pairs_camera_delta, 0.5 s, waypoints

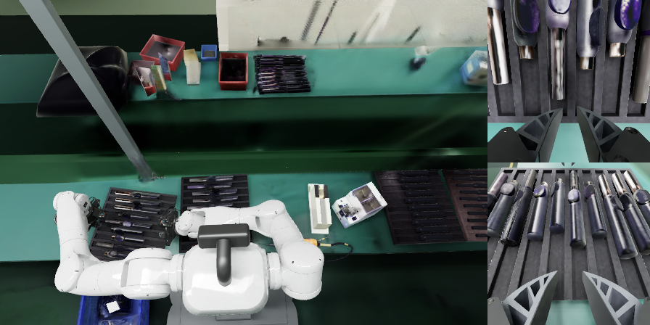R -362 305 1333, -69 25 68, 13 -88 46, 29. L -654 271 1348, -1 46 89, -13 88 -46, 28. Camera 1381, 2 -46 -89

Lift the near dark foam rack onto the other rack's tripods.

R: position x=-6 y=+15 z=+26 rotation rx=+0.0 ry=+0.0 rz=-0.6 grip=-1 | L: position x=-4 y=+13 z=+23 rotation rx=-0.4 ry=-0.4 rz=+0.2 grip=+1
